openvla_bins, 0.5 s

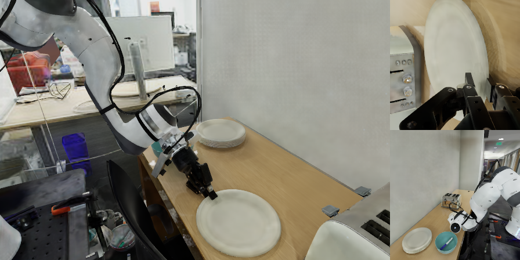R 48 200 687, 57 75 -34, -34 59 73, 20. Camera 514, -1 -89 -46

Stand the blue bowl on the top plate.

98 94 150 133 121 132 57
